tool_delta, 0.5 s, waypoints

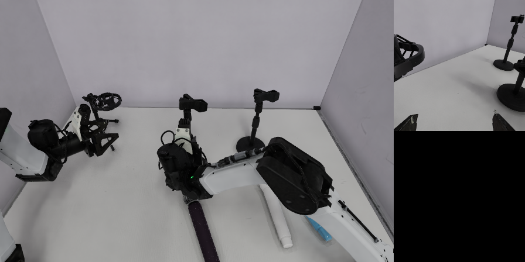R -15 554 602, 19 10 98, -98 10 18, 24. L -279 526 615, 75 8 66, 66 -5 -75, 79. Camera 680, 0 65 76, 100 -1 0

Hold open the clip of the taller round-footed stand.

R510501489497495510476 L575596554446498507501
